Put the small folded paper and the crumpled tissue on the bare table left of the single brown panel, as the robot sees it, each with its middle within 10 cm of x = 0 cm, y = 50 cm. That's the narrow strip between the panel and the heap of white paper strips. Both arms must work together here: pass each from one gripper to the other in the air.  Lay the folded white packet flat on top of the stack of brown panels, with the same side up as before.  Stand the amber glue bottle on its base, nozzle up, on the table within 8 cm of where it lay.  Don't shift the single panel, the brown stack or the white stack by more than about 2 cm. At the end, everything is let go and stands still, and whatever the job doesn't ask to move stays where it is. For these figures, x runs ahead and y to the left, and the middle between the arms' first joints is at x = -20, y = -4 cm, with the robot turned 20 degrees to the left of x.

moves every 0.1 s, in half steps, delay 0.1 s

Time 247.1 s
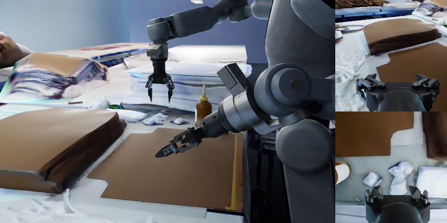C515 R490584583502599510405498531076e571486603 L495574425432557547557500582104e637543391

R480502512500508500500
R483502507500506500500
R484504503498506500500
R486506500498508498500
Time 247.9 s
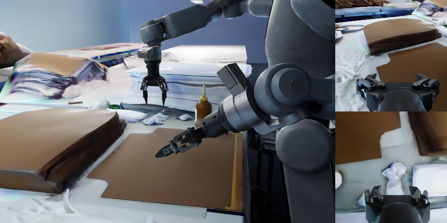C515 R485586586502600508408499540076e566482600 L495574425432557547557500582104e637543391

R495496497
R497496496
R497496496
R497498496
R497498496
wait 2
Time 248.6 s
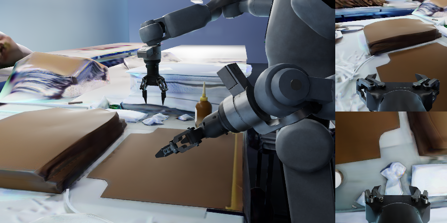C515 R484586586502600508408499540076e566482600 L495574425432557547557500582104e637543391

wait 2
R503526506
R506550509
R511544506
R509536506
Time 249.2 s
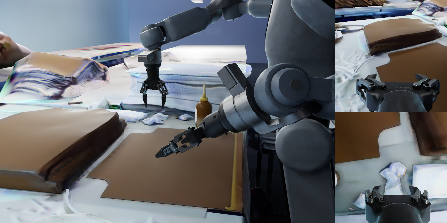C515 R486592587502600508408499539076e565485600 L495574425432557547557500582104e637543391

R503534508
R505534507e493506495
R503528506e491502494
R501522508
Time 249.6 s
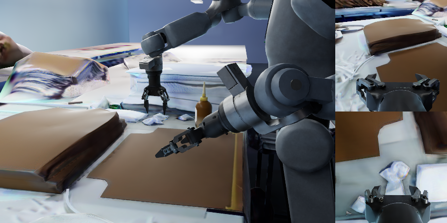C515 R486598587502600508408499539076e565487600 L495574425432557547557500582104e637543391

R501518506
R505520503
R502512502
R502512502
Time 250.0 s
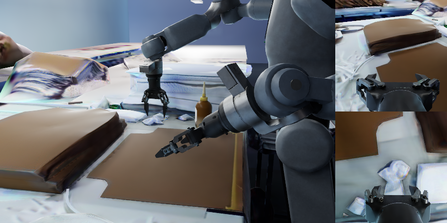C515 R486601588502600508408498539076e564488599 L495574425432557547557500582104e637543391

R502514502
R502518502
R502514502e491498494
R502508500500502498495e493494495
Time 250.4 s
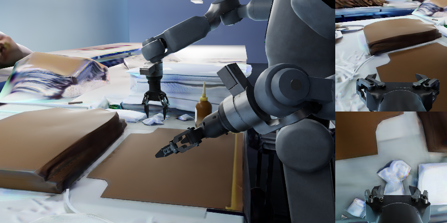C515 R486604588502600508408499539076e564489599 L495574425432557547557500582104e637543391

R499502504502502500495
R498500502500502500495
R500500502500500500495
R500500502500500500495
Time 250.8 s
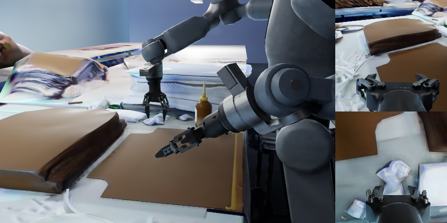C515 R486604588503600508408499540070e563488598 L495574425432557547557500582104e637543391

R500500502500500500495
R500500502500500500495
R500500502500500500495
R500500502500500500495
